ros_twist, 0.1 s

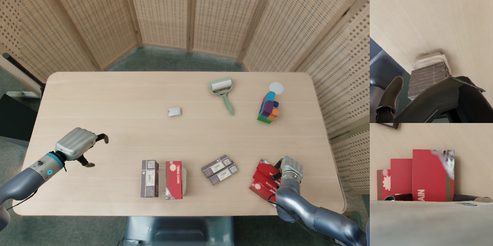R 335 -397 28, -3 45 -89, 77 -57 -31, 52, tips -19 92 121, -37 134 138, -41 83 88, -49 72 69, -62 80 53. L 370 276 211, -19 -43 -88, 92 -39 0, 76, tips 17 77 131, 31 139 140, 31 77 82, 45 70 68, 61 81 61. Camera 223 -27 897, 36 1 -93, 2 -100 0

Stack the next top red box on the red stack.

right_twist: {linear: {x: -0.005, y: 0.001, z: 0.122}, angular: {x: 0.00, y: 0.00, z: 0.00}}
right_gripper: {position: 0.028}
right_thumb: {thumb_x: 0.000, thumb_y: 0.000, thumb_z: 0.000}
right_index: {index_x: 0.000, index_y: 0.000, index_z: 0.000}
right_middle: {middle_x: 0.000, middle_y: 0.000, middle_z: 0.000}
right_ring: {ring_x: 0.000, ring_y: 0.000, ring_z: 0.000}
right_little: {little_x: 0.000, little_y: 0.000, little_z: 0.000}
left_twist: {linear: {x: 0.000, y: 0.000, z: 0.000}, angular: {x: 0.00, y: 0.00, z: 0.00}}
left_gripper: {position: 0.082}
left_thumb: {thumb_x: 0.000, thumb_y: 0.000, thumb_z: 0.000}
left_index: {index_x: 0.000, index_y: 0.000, index_z: 0.000}
left_middle: {middle_x: 0.000, middle_y: 0.000, middle_z: 0.000}
left_ring: {ring_x: 0.000, ring_y: 0.000, ring_z: 0.000}
left_little: {little_x: 0.000, little_y: 0.000, little_z: 0.000}
